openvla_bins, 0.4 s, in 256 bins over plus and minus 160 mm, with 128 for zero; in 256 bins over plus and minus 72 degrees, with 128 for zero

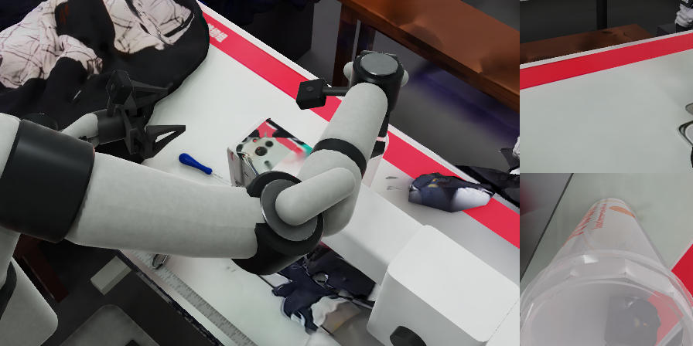R 166 -57 1053, 1 54 84, 21 -82 53, 84. L -160 -111 1161, 90 -26 35, 41 76 -50, 89. Camera 1034, -1 -54 -84

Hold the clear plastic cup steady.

128 117 112 128 128 128 229 128 128 128 128 128 128 252
